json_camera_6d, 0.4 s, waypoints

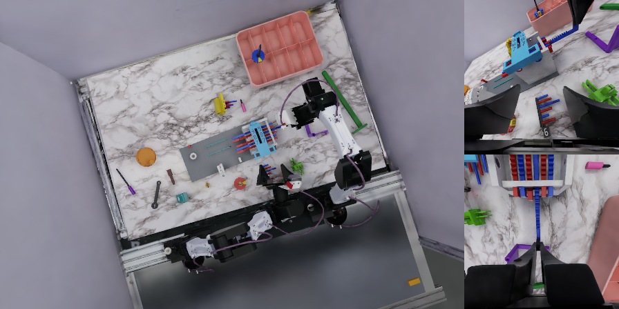R 246 -134 1375, -48 24 85, -37 -93 5, 8. L 160 50 1385, -13 -98 15, 93 -6 36, 89. Camera 1462, 0 -5 -100
{"right": {"position": [0.246, -0.134, 1.375], "rotation": [-0.798, 0.285, -0.531, -0.366, -0.929, 0.051], "gripper": 0.008}, "left": {"position": [0.160, 0.050, 1.385], "rotation": [0.344, -0.190, -0.919, 0.930, -0.064, 0.361], "gripper": 0.089}}

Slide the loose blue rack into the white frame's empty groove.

{"right": {"position": [0.245, -0.135, 1.370], "rotation": [-0.793, 0.287, -0.537, -0.363, -0.931, 0.039], "gripper": 0.005}, "left": {"position": [0.160, 0.050, 1.385], "rotation": [0.345, -0.191, -0.919, 0.930, -0.064, 0.362], "gripper": 0.089}}
